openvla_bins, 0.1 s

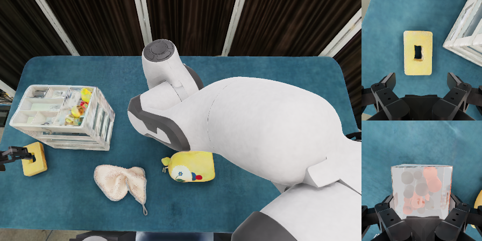R -44 -38 796, 1 35 94, 52 80 -30, 79. L -527 134 727, 7 25 97, 91 -41 3, 85. Camera 841, -1 -35 -94

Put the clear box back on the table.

128 128 128 128 128 128 116 128 128 128 128 128 128 255
